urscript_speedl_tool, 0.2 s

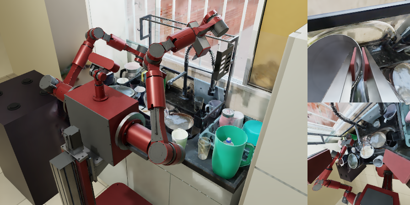R 194 585 1343, -18 80 58, 42 59 -69, 92. L 74 948 1723, 59 65 48, 59 5 -80, 9. Camera 1125, 0 56 83, 100 0 0

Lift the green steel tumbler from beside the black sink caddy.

speedl(in_tool([0.000, 0.000, 0.000, 0.00, 0.00, 0.00]), a=5) # right
rq_move(1) # right
speedl(in_tool([0.089, 0.026, -0.213, 0.00, -0.02, 0.01]), a=5) # left
rq_move(255) # left
